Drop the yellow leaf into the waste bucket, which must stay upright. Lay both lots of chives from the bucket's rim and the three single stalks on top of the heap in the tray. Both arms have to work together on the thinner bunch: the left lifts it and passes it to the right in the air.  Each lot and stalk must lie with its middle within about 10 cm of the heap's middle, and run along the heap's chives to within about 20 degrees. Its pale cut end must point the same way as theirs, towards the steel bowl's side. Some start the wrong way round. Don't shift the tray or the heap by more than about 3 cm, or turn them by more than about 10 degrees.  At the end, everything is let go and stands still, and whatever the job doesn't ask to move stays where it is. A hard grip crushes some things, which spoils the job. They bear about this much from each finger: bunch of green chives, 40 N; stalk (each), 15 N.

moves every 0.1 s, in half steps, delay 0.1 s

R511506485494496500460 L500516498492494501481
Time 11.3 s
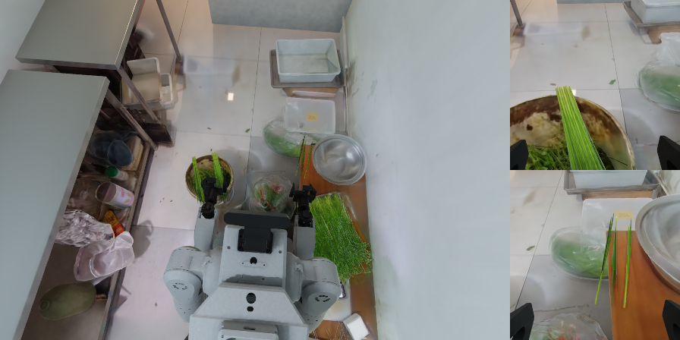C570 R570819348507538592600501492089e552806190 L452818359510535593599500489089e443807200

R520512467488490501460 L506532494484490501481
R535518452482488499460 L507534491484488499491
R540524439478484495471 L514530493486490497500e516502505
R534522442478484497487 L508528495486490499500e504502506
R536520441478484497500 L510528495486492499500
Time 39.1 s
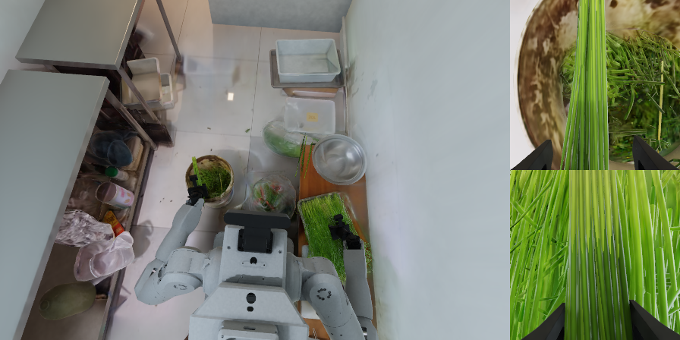C570 R617851297484584552596500528042e602776166 L421850352485582555596500527055e393798220

R504502500
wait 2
R502500500500500498518 L496510506
R502500500500500498518 L495520512
R498498500500498500512 L493526515
R492498497e468522500 L495526516500502502500
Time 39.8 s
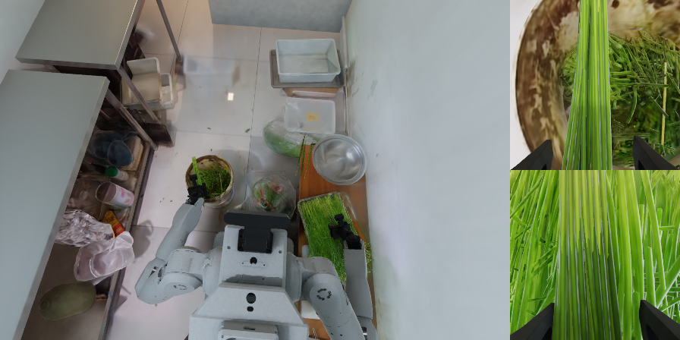C570 R618851297487584553596498527057e601777166 L420853354485582555596500527055e393799222

R494484504504496504500e462526501 L493526518
R497470512508500505500 L491526519e509508513
R499460518510496505500 L491522519500502500500e509508511
R503460518512496501500 L497520512
R507466516510496499500e470520504 L499516510
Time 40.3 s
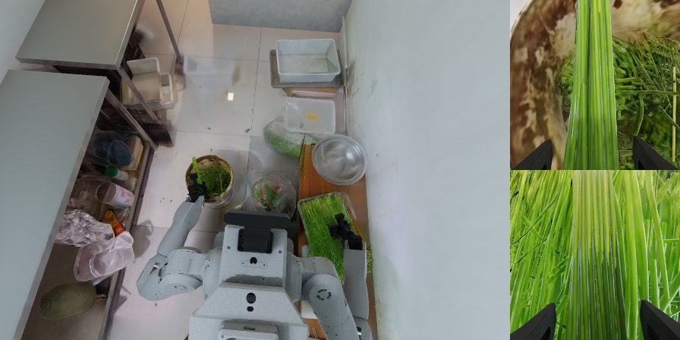C570 R618846299482580557595500530058e596780166 L419859358485582555597501525055e393800225

R500480506e460528507 L500508506
R501484510 L502510504
R497480512506500502500 L500510504
R501478510506498502500e476518506 L500510506
R501476510506498502500e471522510 L500508506502502500500
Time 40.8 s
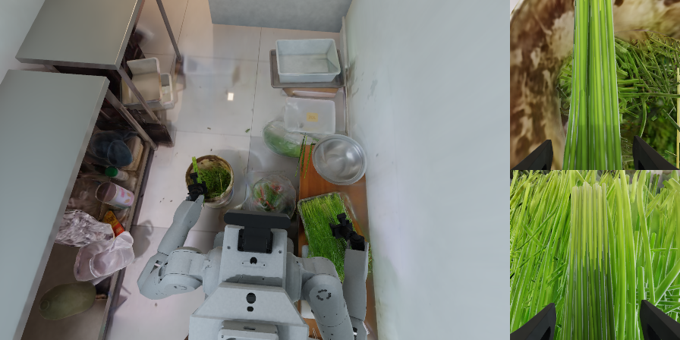C570 R617843299479579557594501533058e592783167 L418862359485582555597501525055e394801227

R505476516508500499500 L501510508
R501480512508498501500 L498510504
R500486506 L496504504500500500495
R500490504e486510505 L498500502500500500495
R500492504e486510505 L500498502500500500490
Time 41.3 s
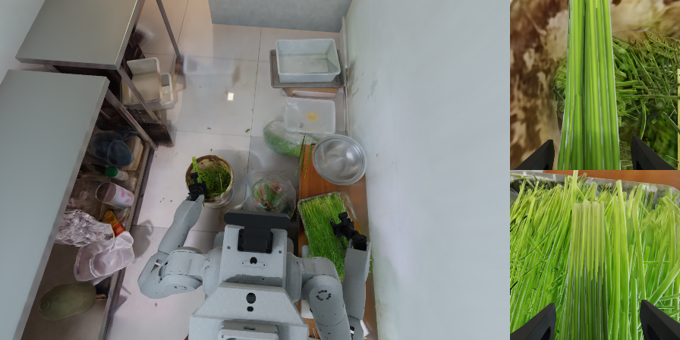C570 R618840301478577560594501534058e589786168 L418863360486582556597500524050e394801228

R500492506 L498500500500500500490
R500494504 L498500500500500500490
R502494502 L498500500500500500490
R500494502 L500500500500500500490
R502496502 L500500500500500500490
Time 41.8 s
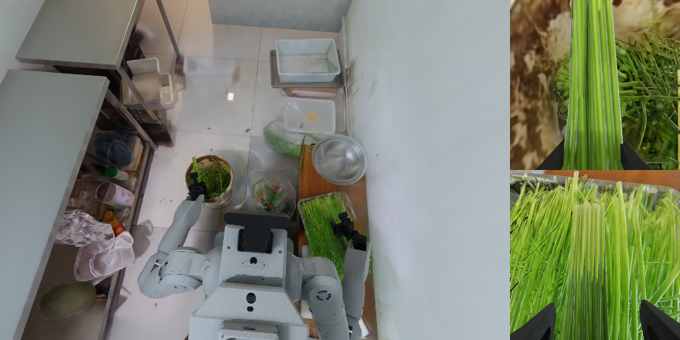C570 R618840301478576561594500533058e588787169 L418863360486582556597501524031e394801228

L500500500500500500490
L500500500500500500490
L500500500500500500495
L500500500500500500495
L500500500500500500495
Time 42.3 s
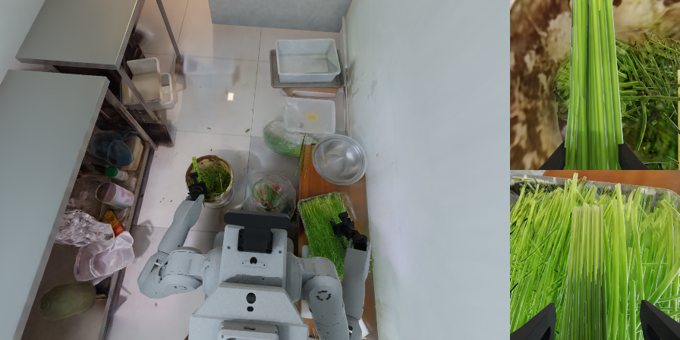C570 R618840301478576561594500533058e588787170 L418863360486582556597501524030e394801228

L500500500500500500505
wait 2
R491490519501500512500 L500472500
R480482535504500524500 L500444500
R479476550506500528500 L514428499502502496500
R481478547506500526500e493540549 L526428498503504492500
R485484539503500522500e489536545 L532442496503504490500
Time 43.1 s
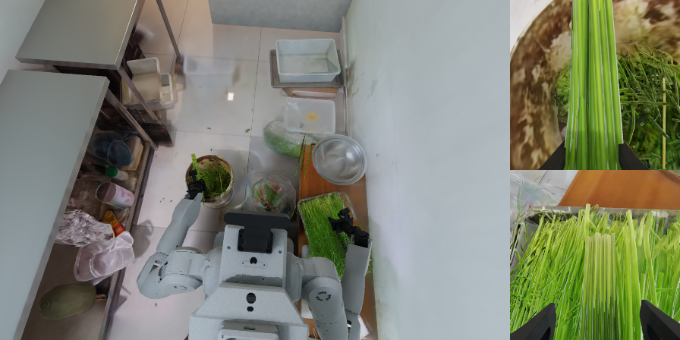C570 R613836308464570562592516534058e588792176 L421850362489581558597497522030e393800227

R485482543506502524500 L547460491503506482500
R481482541504502526500 L561472488504508476500
R482484537504502524500 L565478488504508476500
R481480541504504524500 L567478487502506474500e492494495
R477482544502504528500 L571478489502508472500e488492499
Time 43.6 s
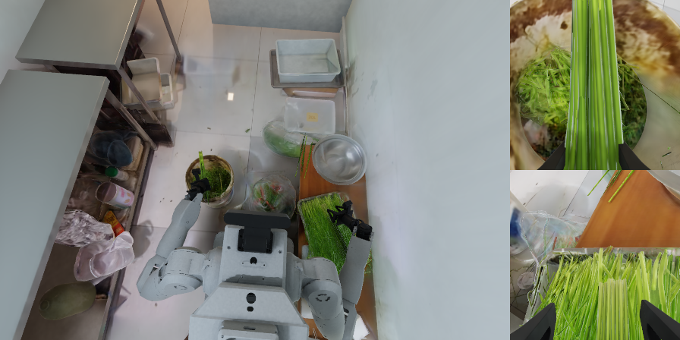C570 R611830318453559566588533533058e588799186 L434842360507580560596478517031e393800225

R477484542502504526500 L564476492505510478500
R477482542502504524500 L558476494505508478500
R471482540500504526500e494518532 L568476491502508474500
R471484538500504526500e496514528 L565478490502506474500e496498500
R470484536498506524500 L567476489502506474500e494496502
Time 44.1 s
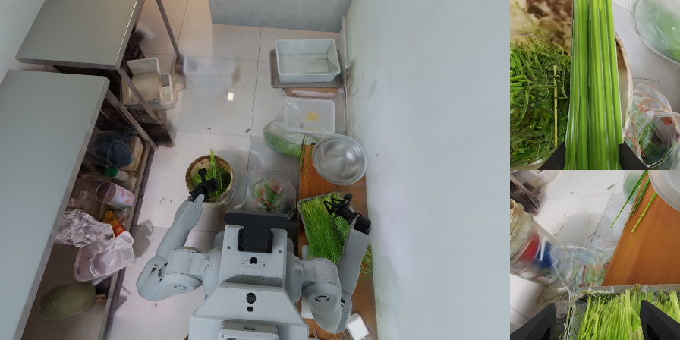C570 R604825328443546568579553531058e585804195 L451837358529574561590457509031e393800225

R468484536496508524500 L568476491502510474500
R466482536498508524500 L558474496502508476500
R460484535496508524512e476516526 L562476494502506476500
R454484535494508524512e514496503 L572474491502508472500
R456486527494506522507 L572472493500508472500e513508507
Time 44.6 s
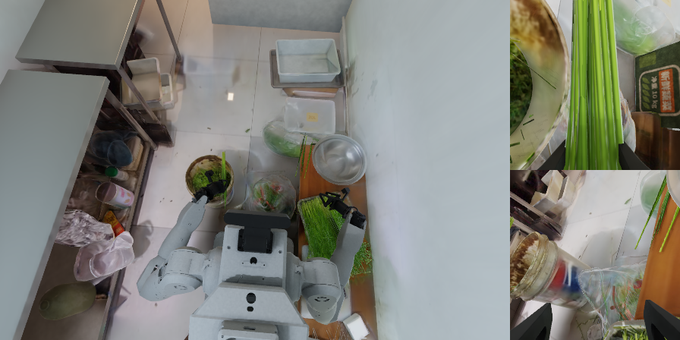C570 R596821338440535572568570522068e582808201 L467833355549565558579438502031e394800225

R457486521491504521500 L566472496500506474500e511508511
R459486521489506521500e547480485 L566470498500508474500
R451490517489504519500e536484492 L560474496500508476500
R449488515489504519500 L566472496500508474500
R443488516490506523500 L572474493498508472500
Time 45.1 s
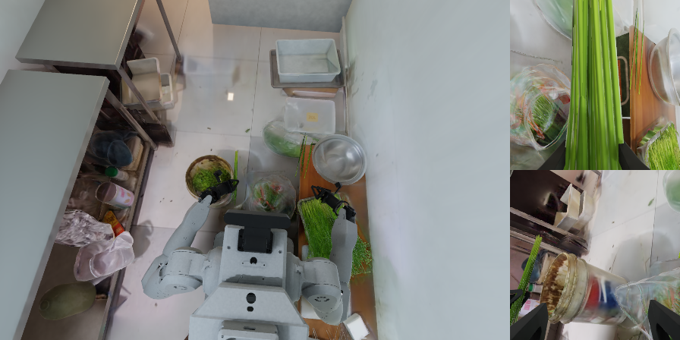C570 R585817344439530573555583512069e587806201 L483826353566551555563422497031e398803227

R443486516492504523500e490506505 L568474493498508472500
R431488515492504523500e480508505 L566472496498506472500e523514514
R435484516492506523500 L568472495498508472500e521512517
R439482516494504522500 L564474496498508476500
R431484517496504524500e474508506 L564472498498506474500
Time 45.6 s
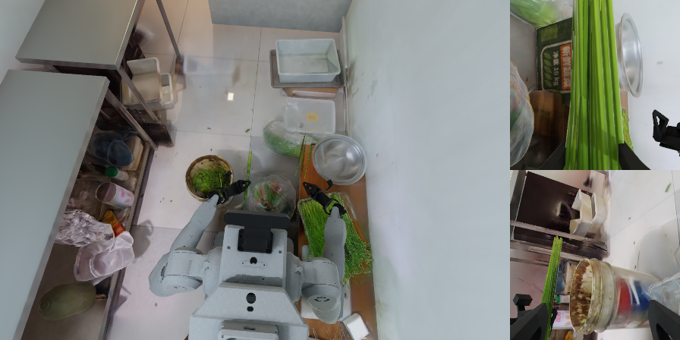C570 R571815348437524574538593501069e582808202 L500821351580536548544410495031e405807229

R425486513496502524500e494502498 L570468495496508470500
R436488508495502520500 L568472493496508474500e529514520
R445488510497504520500 L568470495496508474500e528514522
R437488512500504524500e498500500 L562470498496508474500
R429488511500502524500e518496499 L556472500496506476500
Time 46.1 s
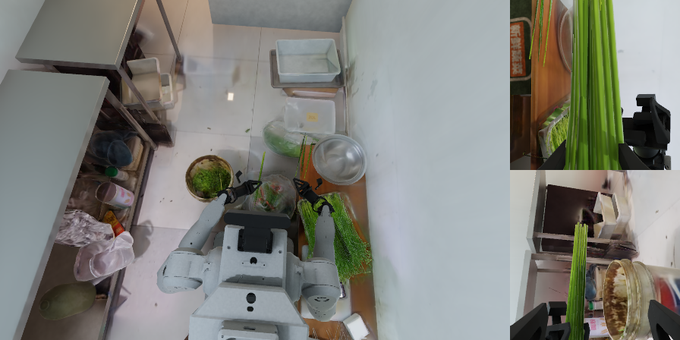C570 R554811352437512576516599498069e576809203 L516815349589519541522403496031e412810233

R462498503499498510500 L538480501499504484500
R486496507500502506500 L536484496497504486500
R472494506501502510500e530494502 L532482498497504486500e505504518
R468494506501502512500e538492501 L532480498497504486500e501502520
R472502500500496506500 L526484498499504490500
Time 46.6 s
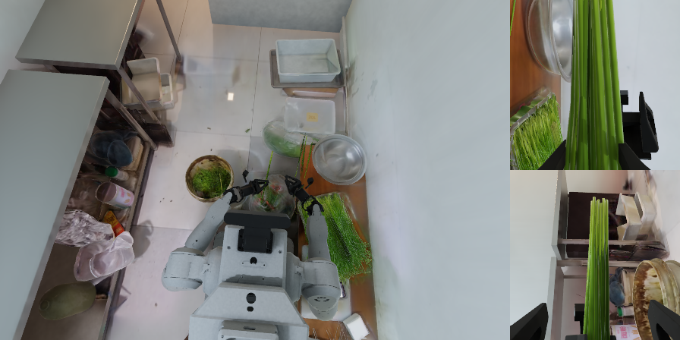C570 R542809353435504576504600498069e578809203 L526812347593508536509400499031e417812235

R492500505502500504500 L514490503499502492500
R484498503 L516490503499500492500
R482498503500502506500e514496503 L516490501499500492500
R480500501e518496503 L520488497497502492500e501502512
R482500499500498504500 L520488499497502492500e497500516
